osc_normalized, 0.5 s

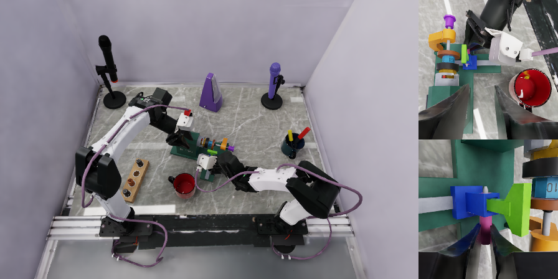R 273 -60 63, 66 47 -59, 73 -21 65, 13. L 268 60 225, -24 -83 -51, -96 27 1, 35. Camera -165 17 978, 51 -4 -86, -2 -100 3

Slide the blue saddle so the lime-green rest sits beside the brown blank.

[0.013, -0.009, 0.006, 0.006, 0.002, -0.004, 0.28, 0.000, 0.000, 0.000, 0.000, 0.000, 0.000, 0.20]
